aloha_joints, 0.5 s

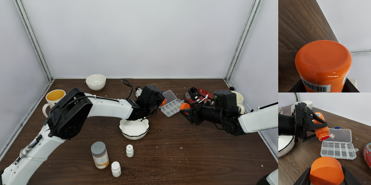R joints 19 88 30 31 -20 -9, 359 -212 103, 68 60 -42, 66 -75 0, 50. L joints -53 145 110 10 -25 -80, 464 -94 72, 83 -39 -40, 18 -49 85, 52. Camera -193 -8 648, 78 1 -63, 1 -100 0
[-0.926, 2.539, 1.911, 0.167, -0.441, -1.401, 0.59, 0.335, 1.535, 0.527, 0.550, -0.355, -0.166, 0.56]

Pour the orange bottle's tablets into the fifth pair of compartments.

[-0.925, 2.529, 1.910, 0.171, -0.394, -1.214, 0.14, 0.335, 1.535, 0.527, 0.550, -0.355, -0.166, 0.09]
